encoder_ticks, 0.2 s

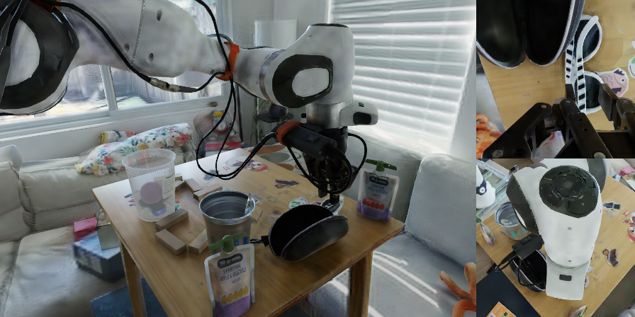R joints 14 28 -33 -85 16 114 -5, 690 -157 55, 9 -3 -100, 27 96 -1, 32. Camera 128 -458 398, 64 66 -38, 71 -70 -3
2206,2361,1669,1076,2228,3350,1988,32

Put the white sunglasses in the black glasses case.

2212,2354,1671,1040,2231,3393,1983,32
